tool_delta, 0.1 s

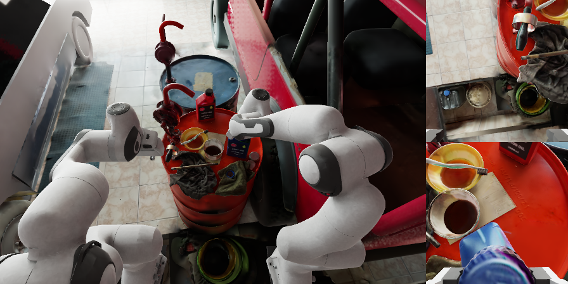R 146 889 688, -16 97 15, 69 0 73, 47. L -275 805 476, 0 100 -1, 100 0 0, 78. Camera 1101, 1 82 57, 100 -2 0

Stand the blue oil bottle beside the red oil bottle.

R514507474498498498455
